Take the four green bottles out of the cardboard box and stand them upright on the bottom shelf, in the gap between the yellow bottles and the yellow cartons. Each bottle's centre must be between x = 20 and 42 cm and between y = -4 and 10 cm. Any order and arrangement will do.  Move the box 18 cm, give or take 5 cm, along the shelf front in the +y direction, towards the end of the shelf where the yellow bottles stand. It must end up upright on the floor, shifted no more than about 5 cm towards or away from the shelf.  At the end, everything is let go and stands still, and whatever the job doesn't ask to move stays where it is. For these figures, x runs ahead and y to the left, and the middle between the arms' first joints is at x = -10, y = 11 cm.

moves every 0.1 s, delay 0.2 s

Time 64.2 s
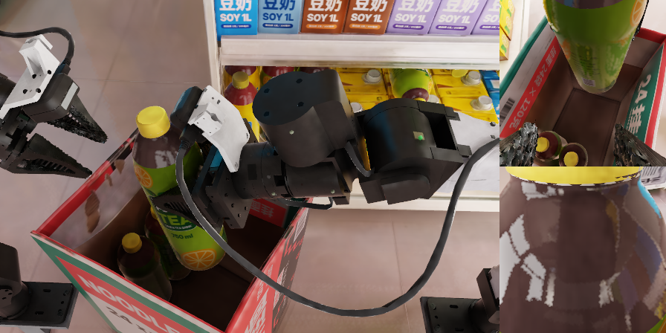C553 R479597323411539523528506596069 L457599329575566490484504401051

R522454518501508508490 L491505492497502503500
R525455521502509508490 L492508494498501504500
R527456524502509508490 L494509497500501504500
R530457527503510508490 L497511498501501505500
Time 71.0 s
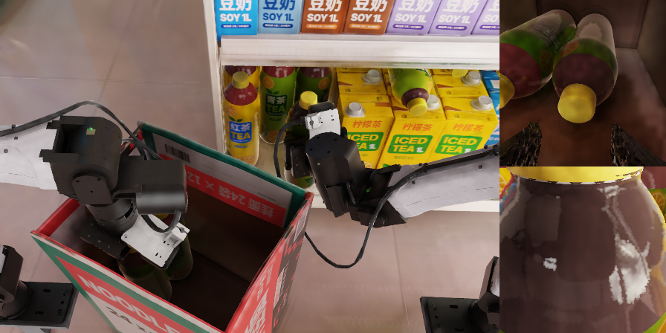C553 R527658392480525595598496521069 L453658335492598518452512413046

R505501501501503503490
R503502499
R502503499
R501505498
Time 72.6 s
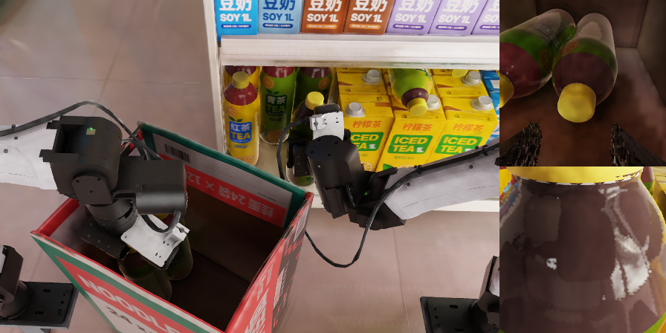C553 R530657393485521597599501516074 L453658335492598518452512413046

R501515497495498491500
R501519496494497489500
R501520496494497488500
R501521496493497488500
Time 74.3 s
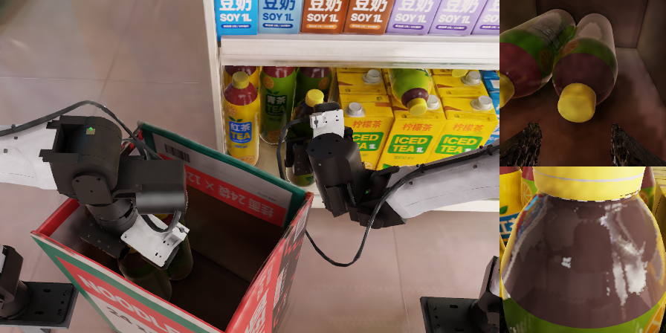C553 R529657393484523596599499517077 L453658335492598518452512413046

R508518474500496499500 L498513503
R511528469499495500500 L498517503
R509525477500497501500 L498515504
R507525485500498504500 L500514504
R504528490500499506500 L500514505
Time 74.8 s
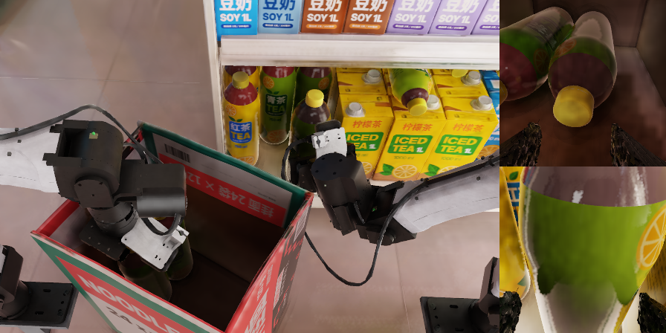C553 R531666384479527594597493523077 L452661335490598518452511413046

R505536490499499505500 L500514504
R503544491498499504500 L500515504
R501542493499499506500 L500516504
R500533495499499507500 L499515504
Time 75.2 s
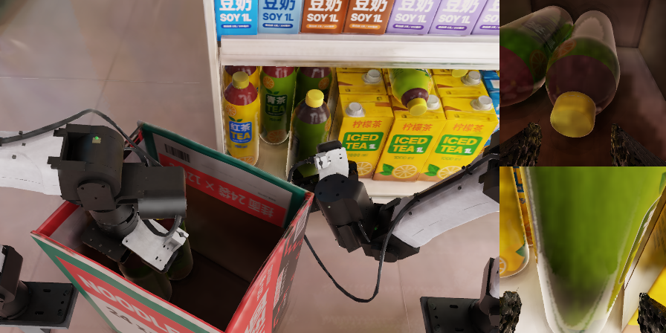C553 R532674382478528593597493525077 L452663336491598518452511413046

R500528495499499508479 L499514505
R499522495500499509479 L500514505
R500516496500499508478 L500512504
R502510496500500506488 L500509503
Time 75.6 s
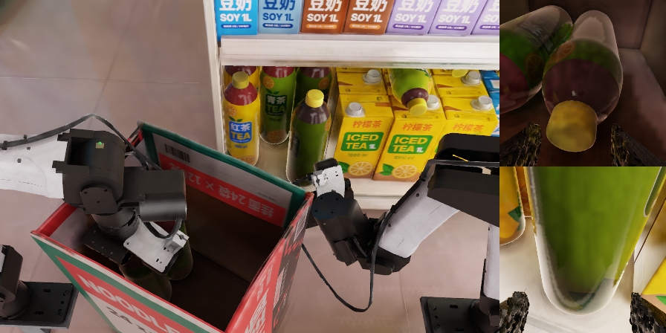C553 R532686381477530593596494526057 L451667337491598518452511413046

R502502496500500506494 L500507502
R502502497500500505500 L500506502
R503503496500500504500 L499506502
R503504496499500504500 L499506502
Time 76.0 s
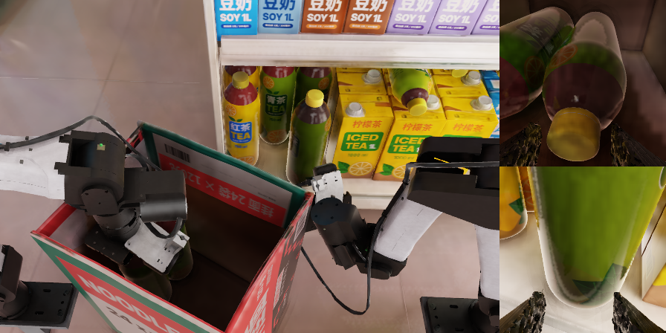C553 R532688380476529593596495527046 L452668337491598518452512413046

R503504497 L499505501
R502504498 L500502501
R499502504500502501500
R496502510500504500500
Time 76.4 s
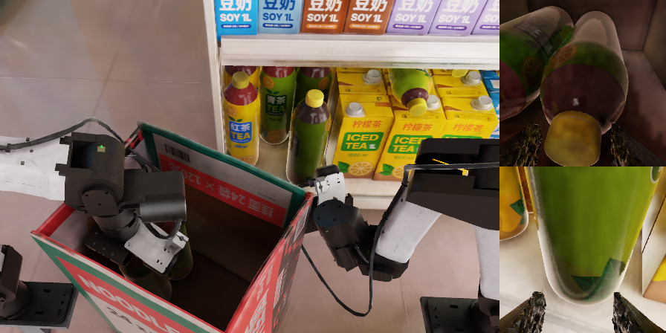C553 R532688380475529593596498527046 L451669337492598518452512413046

R497500516500508500500
R497497522501510500500
R505499526500514498500 L499500500501499501472
R513503529500517496500 L499500500501499501472
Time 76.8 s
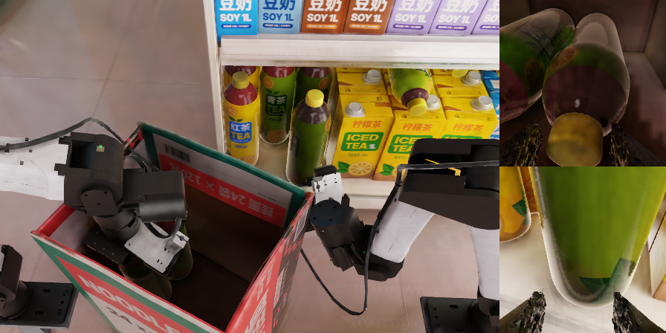C553 R530688381475528593597501526046 L452669337492598518452512413046

R516503530499518495500 L500501500501499500466
R517503529499518495500 L502501504503500500468
R516503527499518495500 L502501504503500500468
R516503527499518495500 L502502504503500500468
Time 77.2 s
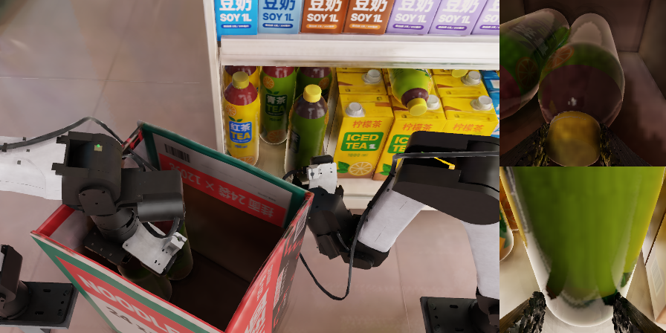C553 R531688389487528595599503513046 L451669336492598516452510413032

R518503529499519494500 L501497503502500501490
R520503531499519494500 L500492502500500502490
R520503532499520493500 L499485500498499503490
R520503533499519493500 L499479498496500503490
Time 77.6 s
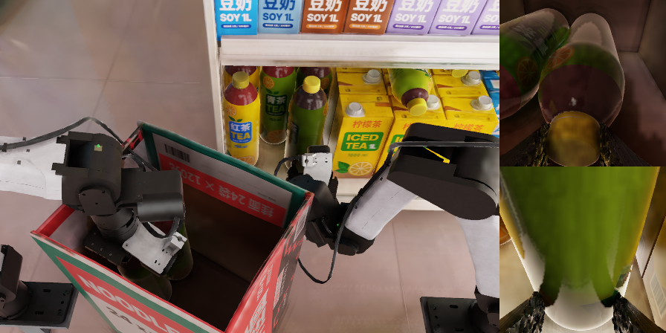C553 R530688395497528596600505502046 L451669336492598515452510413032

R519503534499518492500 L500471498495500503470
R519503535499516492500 L498463495493500502470
R520503537499514492500 L498458492492500499470
R521503537499513492500 L499458489492501496490
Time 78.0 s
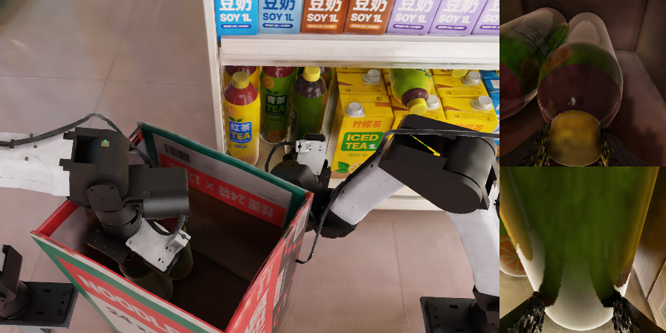C553 R530688403508528596599505490046 L452665337490598514453508412030

R521502533498511492500 L501460488492500493490
R520502529498509492500 L503461487493500490490
R518502522498507493500 L505463487493500487490
R517503516498506493500 L507462486493499484490
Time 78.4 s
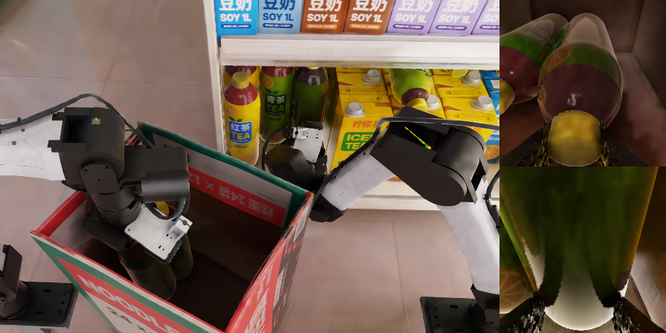C553 R531688410514528595599506484046 L454659336492599512453507412030

R516503513498505492500 L508459486493498482490
R516502512498505492500 L511457485492498480490
R516502512498505492500 L512455485491497479490
R516503512498505492500 L512455485491496478490
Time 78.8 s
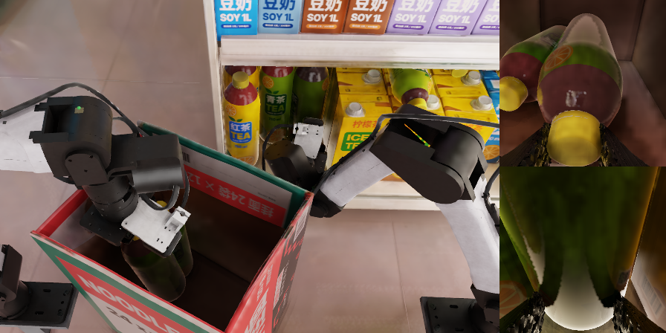C553 R531688412515528595598506483046 L456653335501599511455510412030

R512499496500503492500 L512454485490496478490
R508496479502501493500 L512452486490495477490
R508496477502501494500 L511457487491496480490
R506487467504497495500 L511458487491497480490
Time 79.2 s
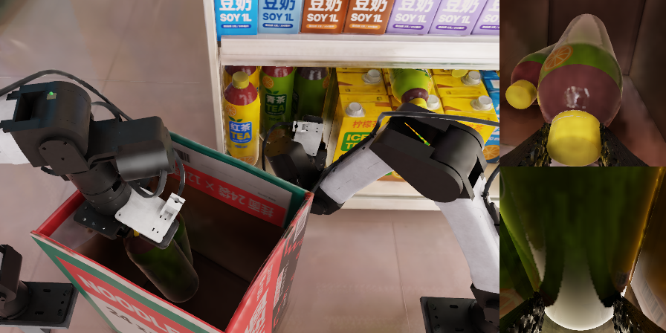C553 R532688413516528595598504483046 L458648334510599508458511410030

R500472463506492498500 L512458487491497480490
R494460456508488501500 L512456487490497479490
R490458467509490504500 L512457487491498479490
R489454471509488506500 L513455487491498477490
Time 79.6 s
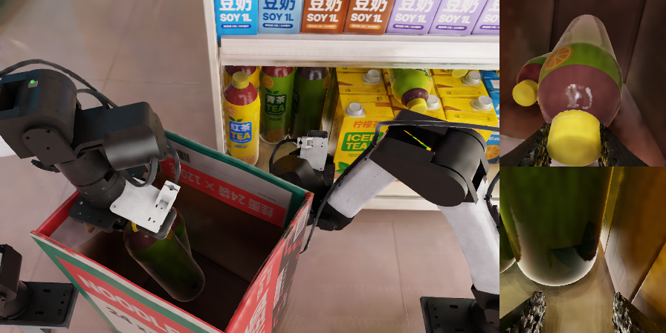C553 R536690402513528595599493488046 L458643333515599506463511408030

R489454470508486505500 L514452486490498477490
R490453465507483504500 L515450486490498476490
R484448464506480506500 L516447486490497475490
R483448464504478506500 L516447485489497474490
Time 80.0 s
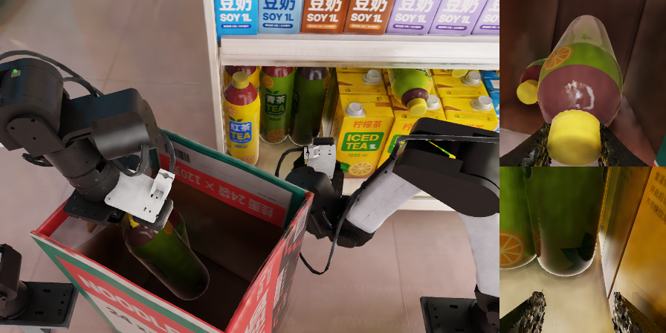C553 R536681394503523597600494498046 L458639333520598503466510406030

R484452466503478505500 L515447485489498474490
R486452467501476504507 L515445485489498473490
R489455468500475501507 L515442484489498472490
R492464471499477499500 L516443484489499473490
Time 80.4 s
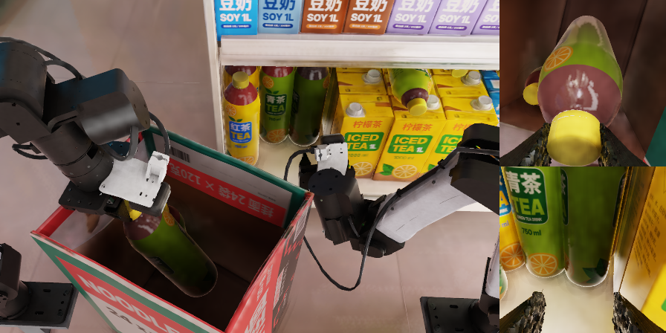C553 R533667386485518597599499515048 L459634333526597501472509404030

R493466472497476497508 L516443484489499473490
R494470472495474494508 L516444484490500473490
R495475473495476493505 L516446483490501473490
R497473474494476493509 L516447483491501473490
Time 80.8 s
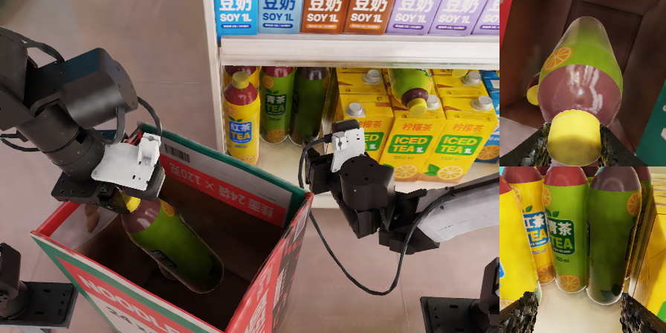C553 R533654382470517594595503530057 L459629333531595499477507403030

R496474474493475492509 L516446483491501473490
R495471476493476493505 L516446484491502473490
R493462474494475495510 L516446484491502473490
R492463472493474495509 L517447484492502473490
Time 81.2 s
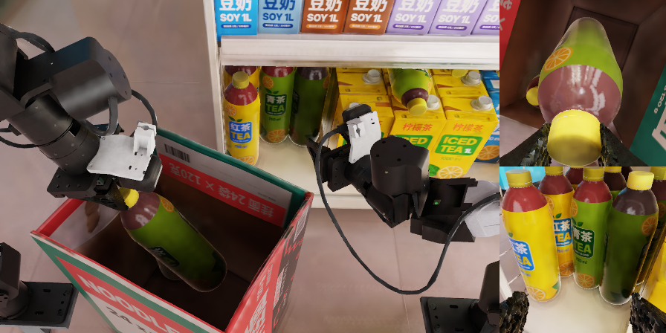C553 R534642377452523585587501549068 L460626333535594497480504402030

R493467472493475494505 L517448484492503473490
R493465468493475495512 L517451484493504474490
R491464464493474494512 L516453484493504475490
R492465464494475495506 L517454484494505475490
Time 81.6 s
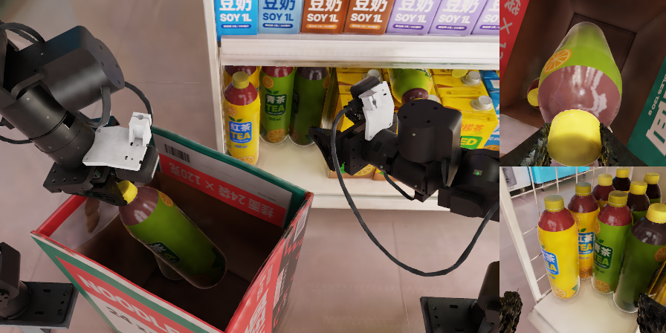C553 R533632374440529575579502562079 L460624333537593497483503402030

R489465460495476496506 L517454484494505475490
R486469456495477496506 L517454484494505475490
R482469452495477495500 L516457485495505476490
R485479460496481496500 L516465486495505480490
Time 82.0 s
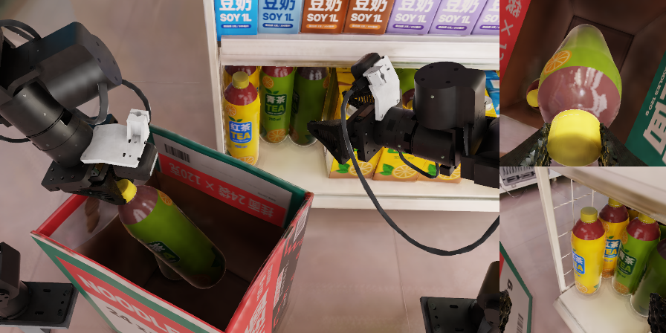C553 R530621368430536561567503575091 L460622332539592496483503401030

R483485459497483496500 L518477489495504485490
R480489456498484496500 L520487493496504490490
R474483451499483497500 L518494496497503493490
R481482461500487499500 L515496498498502495490
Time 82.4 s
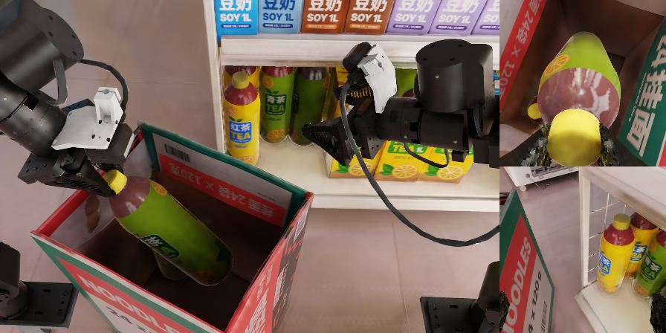C553 R525615360424542549556504583093 L460614330551586493482502402030

R482484464500490500500 L512498500499501497490
R479487463501491500500 L508500501
R473486458501490500500 L506502501
R481486468501493501500 L503502501
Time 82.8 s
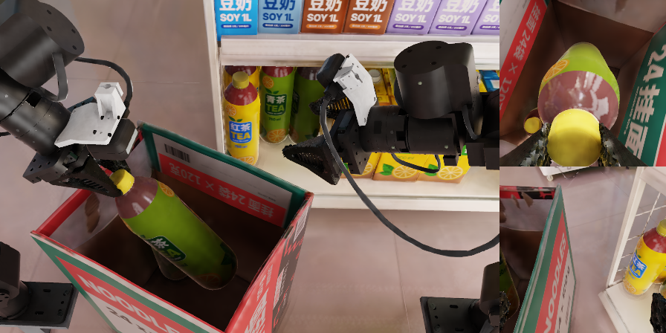C553 R516612350419545538544503590093 L463612328555583490480501402030

R481487471501495502500
R479489470501495502500
R471490464501494502500 L499502500
R478490471500495503500 L498502500
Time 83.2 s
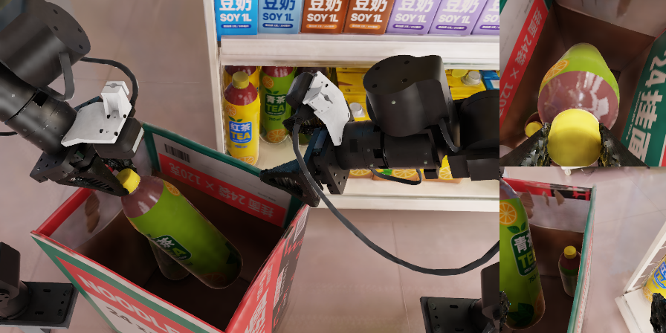C553 R508612341418548532536500593093 L464612329556582490480501402030

R478492474500496504500 L499502500
R475492474500497506500 L499502500
R467493470501495507500 L499502500
R472489474500496508500 L499502500
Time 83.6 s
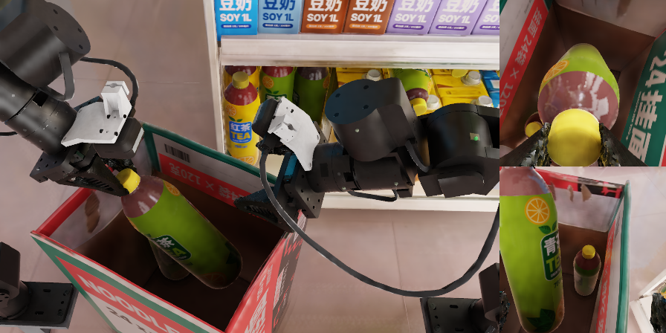C553 R500616333419552528531498595093 L464612329556582490480501402030

R474488480500497510500 L499502500
R475484484500498512500 L499502500
R474485484500498512500 L499502500
R476488483500498511500 L499502500
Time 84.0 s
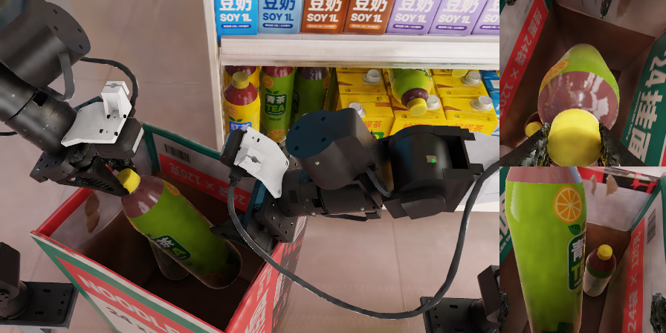C553 R491622328419553525527496596093 L464612329556582490480501402030

R480488484500498510500
R486484486500498510500 L499501500
R488485487499498509500 L499502500
R489487488499498509500
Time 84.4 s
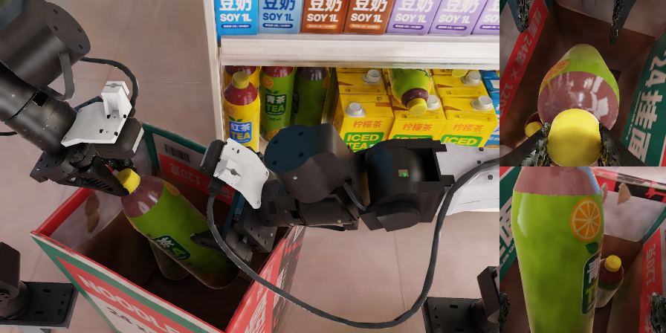C553 R485625327418551525526496596093 L464612329556582490480501402030

R489490487500498508500
R489491487500497508500
R489493487500497507500
R490495487500497506500
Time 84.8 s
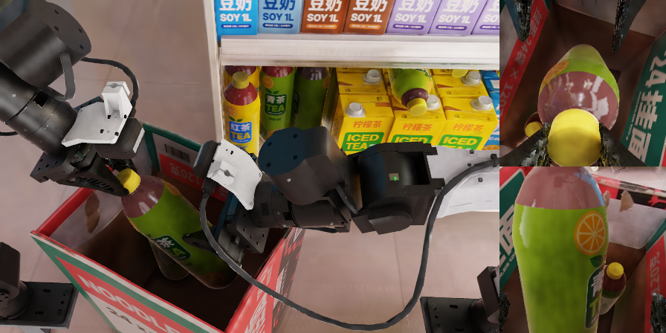C553 R483624327416549525526496596093 L464612329556582490480501402030

R493495487500497505500
R495493486500497505500
R497491487500497505500
R497491487500497505500
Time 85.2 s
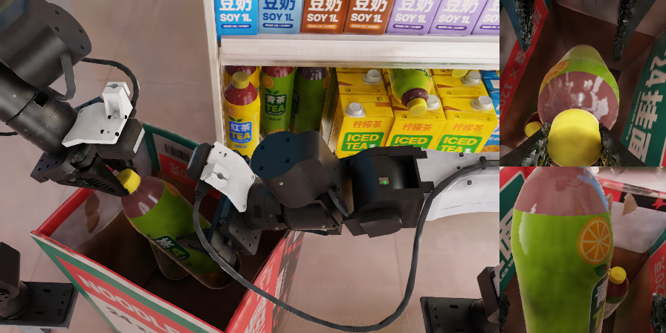C553 R481626327416548525526496596093 L464612329556582489480501402030

R497491487499497505500
R497491487500498505500
R498492489499498504500
R499494493499499503500
R501495499
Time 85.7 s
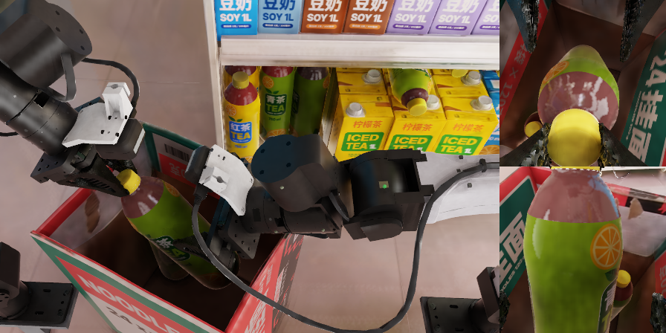C553 R480625324414546523524497597093 L464612329556582489480501402030

R501496500
R502496500
R502496500
R502496500
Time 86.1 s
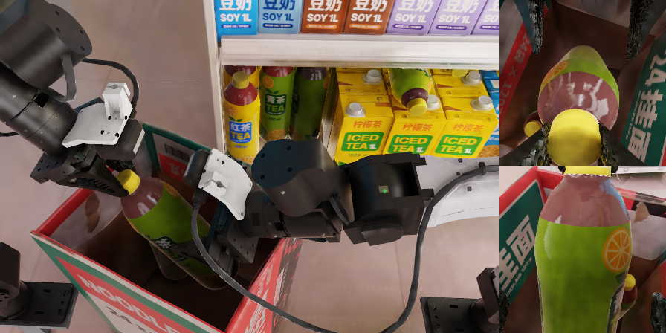C553 R479624324414545523524497597093 L464612329555583489480501402030

R502496500
R502496500
R502496500
R502496500
R501497500
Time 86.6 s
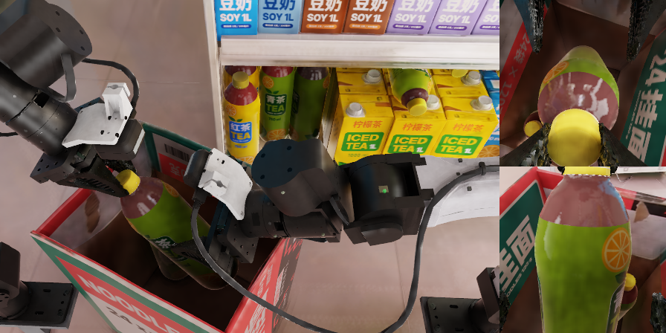C553 R480624324414545523524497597093 L464612329555583489480501402030

hold
hold
hold
R499500500500500497500
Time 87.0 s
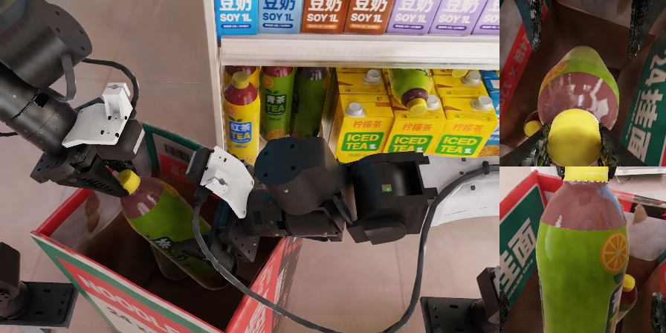C553 R480623324413545523524498597093 L464612329555583489480501402030

R498500501499500494500
R495500502498501489500
R492504503497501484500
R488520504497502480500
R488536504497502476500
R486546507497502478500
